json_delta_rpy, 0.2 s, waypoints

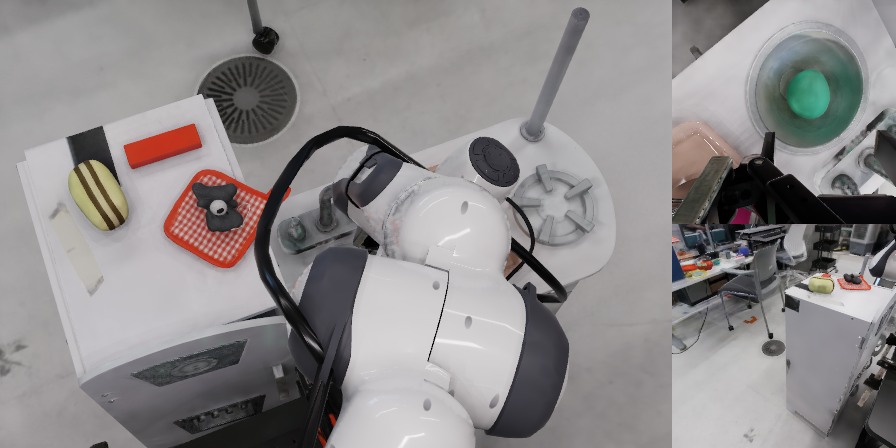R 515 -297 -257, 8 30 -95, 56 77 29, 73. Camera 96 -65 1054, 35 -13 -93, -34 -94 0

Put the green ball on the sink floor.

{"done": true}
